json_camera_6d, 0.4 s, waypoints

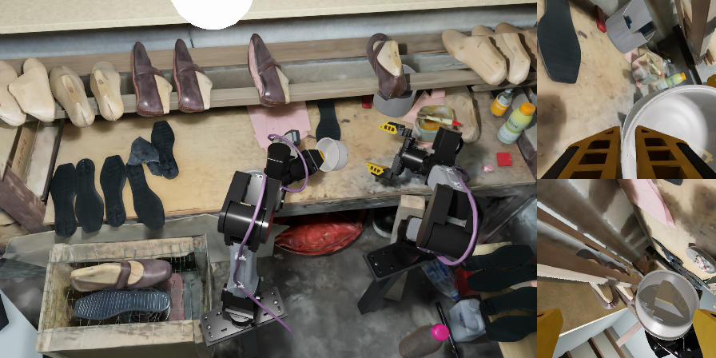R 292 -89 1148, -82 -35 46, -26 93 25, 92. L 139 -64 1183, 73 -40 55, 49 -25 -83, 7. Camera 1104, 0 -52 -86
{"right": {"position": [0.292, -0.089, 1.148], "rotation": [0.515, -0.090, 0.853, -0.256, 0.933, 0.253], "gripper": 0.092}, "left": {"position": [0.139, -0.064, 1.183], "rotation": [-0.474, -0.880, -0.019, 0.494, -0.247, -0.834], "gripper": 0.007}}

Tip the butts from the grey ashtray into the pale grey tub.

{"right": {"position": [0.300, -0.097, 1.145], "rotation": [0.529, -0.135, 0.838, -0.251, 0.918, 0.306], "gripper": 0.093}, "left": {"position": [0.107, -0.049, 1.200], "rotation": [-0.390, -0.921, -0.009, 0.755, -0.314, -0.575], "gripper": 0.001}}
